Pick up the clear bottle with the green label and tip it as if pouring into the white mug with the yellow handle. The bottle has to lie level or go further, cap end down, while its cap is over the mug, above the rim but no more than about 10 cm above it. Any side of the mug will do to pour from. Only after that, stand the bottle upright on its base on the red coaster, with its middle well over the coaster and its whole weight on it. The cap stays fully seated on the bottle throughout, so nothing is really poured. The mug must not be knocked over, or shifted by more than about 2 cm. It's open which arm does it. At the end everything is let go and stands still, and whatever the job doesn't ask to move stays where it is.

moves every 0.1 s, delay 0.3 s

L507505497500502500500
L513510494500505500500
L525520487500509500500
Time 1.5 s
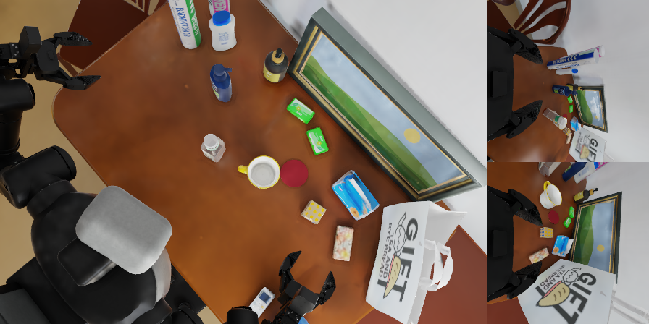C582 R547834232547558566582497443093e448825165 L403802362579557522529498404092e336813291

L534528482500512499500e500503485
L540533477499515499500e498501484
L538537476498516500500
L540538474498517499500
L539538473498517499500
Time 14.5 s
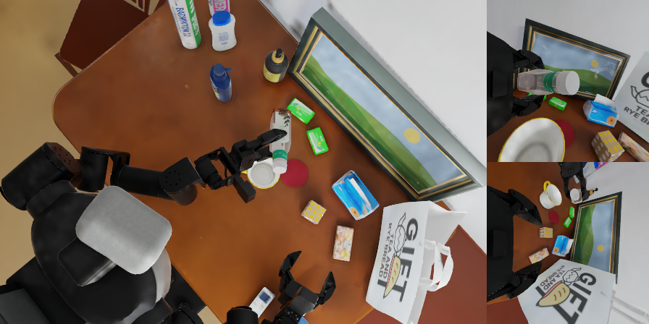C582 R547834232547558566582497443093e448825165 L529847317586534538488585449054e391829288

L519500489474496497490
L518501487473495497490
L514503486474494499490
L511503486476495501490
L508502481476496502490
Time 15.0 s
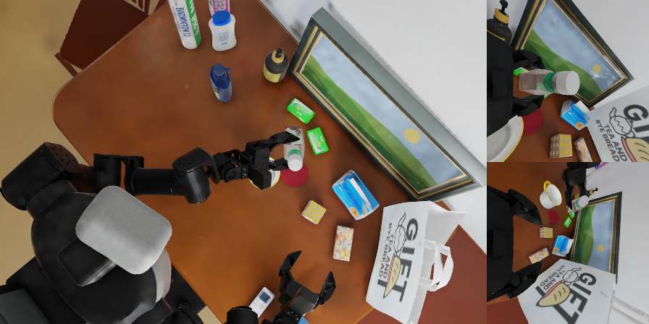C582 R547834232547558566582497443093e448825165 L539849309586545524499549413054e402828286

L504504479476496503490
L500513479480498501490
L498521481484498500490
L496527488490499501490
L499522496
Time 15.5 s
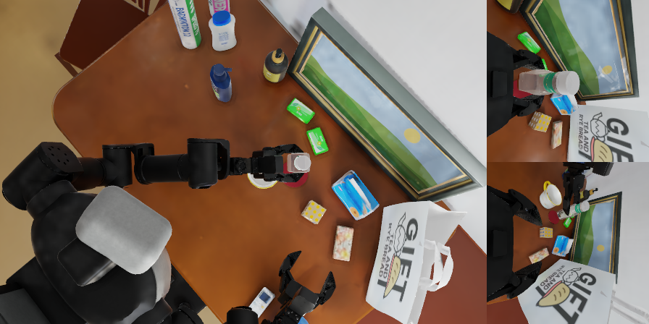C582 R547834232547558566582497443093e448825165 L542854298583555508504508400054e408825291

L500514501e496499514
L499510500e497498518
L500505502
L499504501
L498504501
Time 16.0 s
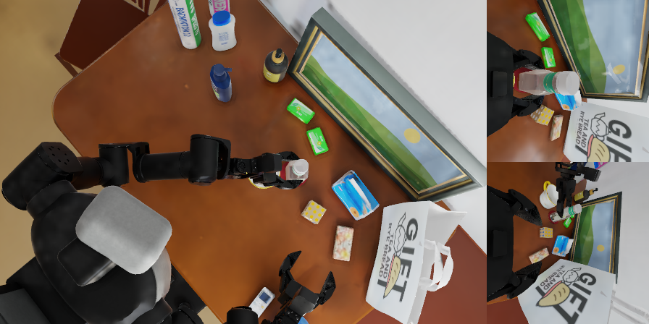C582 R547834232547558566582497443093e448825165 L541863295583556503505498400054e406826292

L498504501
L498504501
L498503501
L499503501
L499503501
L499503501500500500527
L499503501500500500527
L499502500500500501522
L501497498500500500509
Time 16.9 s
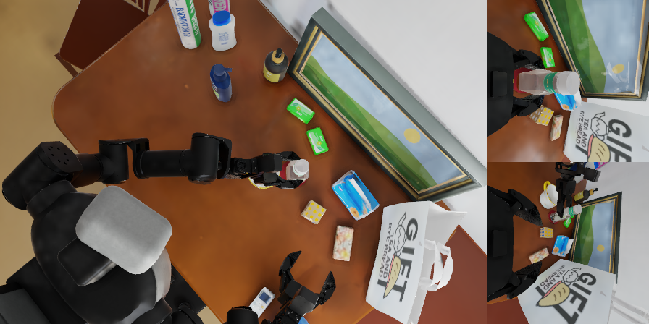C582 R547834232547558566582497443093e448825165 L541863295583556503505499400057e406825294

L502495498
L502496499
L501498499
hold
L489495500500500499512
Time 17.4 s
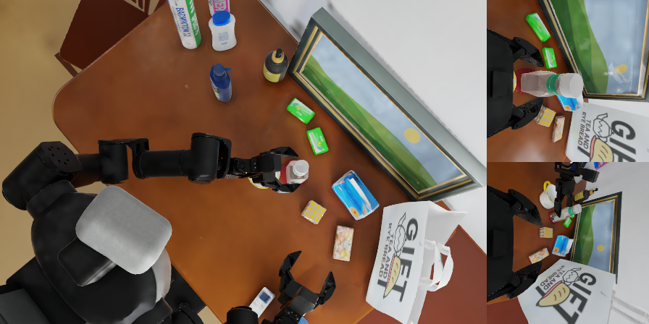C582 R547834232547558566582497443093e448825165 L541864295582557503505499400080e405826294

L478491499500500500512
L462485499500500501510
L455475498e464505511
L464476499e471502512
L475483502
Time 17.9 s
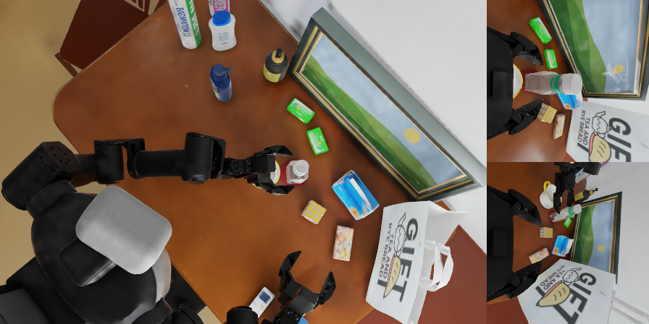C582 R547834232547558566582497443093e448825165 L533860294582557503504500400091e400827295

L488492500
L495499501
L498502500
L498502500
L498502500
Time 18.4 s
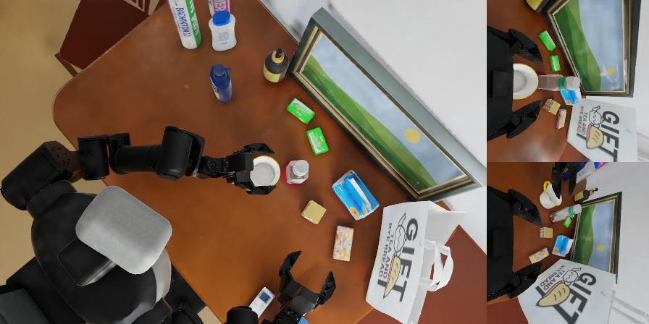C582 R547834232547558566582497443093e448825165 L522852294583556504505500400092e391828298

L499502500
L499502500
hold
hold
hold
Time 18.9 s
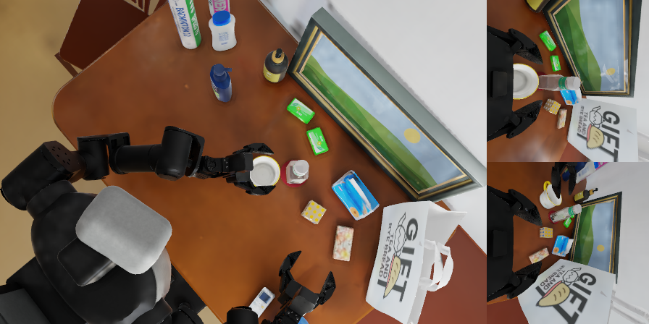C582 R547834232547558566582497443093e448825165 L522852294583556503505499400092e391828298

hold
hold
hold
hold
hold
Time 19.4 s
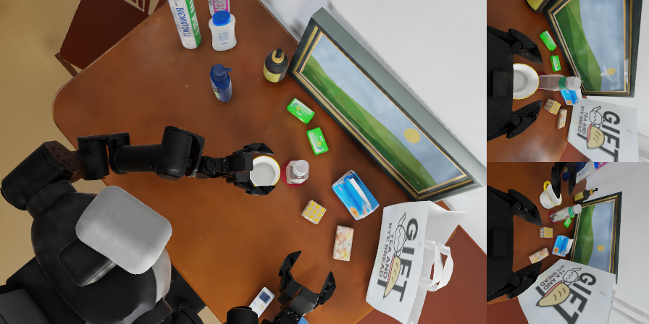C582 R547834232547558566582497443093e448825165 L522852294583556503505499400092e391828298

hold
hold
hold
hold
hold
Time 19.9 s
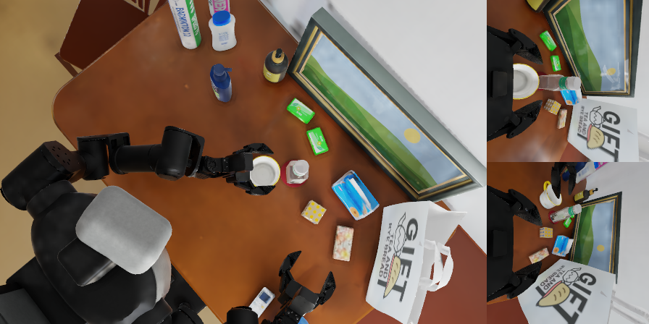C582 R547834232547558566582497443093e448825165 L522852294583556503505499400092e391828298

done
